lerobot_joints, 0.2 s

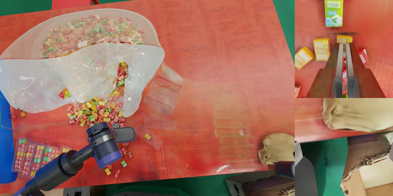R joints 117 -69 -68 -106 14 138 -4, 415 -468 107, 2 0 -100, 2 -100 0, 90. L joints 44 94 -51 -74 -28 110 -67, 480 129 28, 0 -1 -100, 15 -99 1, 3. Camera 416 -41 853, 29 8 -95, 6 -100 -7
{"right_j1.pos": 117.4, "right_j2.pos": -69.0, "right_j3.pos": -68.2, "right_j4.pos": -106.3, "right_j5.pos": 14.0, "right_j6.pos": 138.2, "right_j7.pos": -4.2, "right_grip.pos": 100, "left_j1.pos": 44.1, "left_j2.pos": 94.2, "left_j3.pos": -50.8, "left_j4.pos": -74.3, "left_j5.pos": -27.7, "left_j6.pos": 110.2, "left_j7.pos": -67.0, "left_grip.pos": 4}

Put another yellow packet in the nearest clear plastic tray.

{"right_j1.pos": 117.1, "right_j2.pos": -69.2, "right_j3.pos": -68.3, "right_j4.pos": -106.4, "right_j5.pos": 14.0, "right_j6.pos": 138.0, "right_j7.pos": -4.2, "right_grip.pos": 100, "left_j1.pos": 44.5, "left_j2.pos": 94.2, "left_j3.pos": -50.6, "left_j4.pos": -73.9, "left_j5.pos": -27.5, "left_j6.pos": 109.5, "left_j7.pos": -66.9, "left_grip.pos": 3}
